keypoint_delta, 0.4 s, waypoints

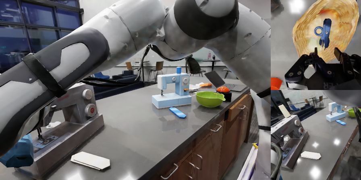R -360 335 196, -13 98 -11, 64 0 -77, 53. Camera 414, -2 25 97, 100 7 0

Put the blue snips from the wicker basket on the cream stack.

R502502501498501505504501498
